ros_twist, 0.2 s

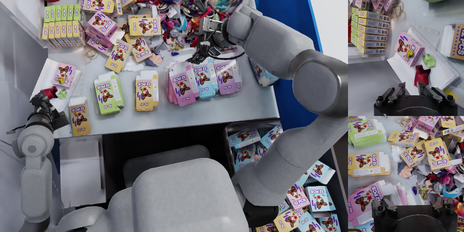R 507 -164 147, 23 44 -87, 95 -30 10, 77. L 476 379 74, 70 12 -71, -70 -12 -71, 24. Camera 109 -29 1145, 17 -4 -98, -21 -98 0

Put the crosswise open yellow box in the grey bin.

right_twist: {linear: {x: 0.130, y: 0.067, z: -0.018}, angular: {x: 0.02, y: -0.11, z: 0.19}}
right_gripper: {position: 0.078}
left_twist: {linear: {x: 0.000, y: 0.000, z: 0.000}, angular: {x: 0.00, y: 0.00, z: 0.00}}
left_gripper: {position: 0.024}
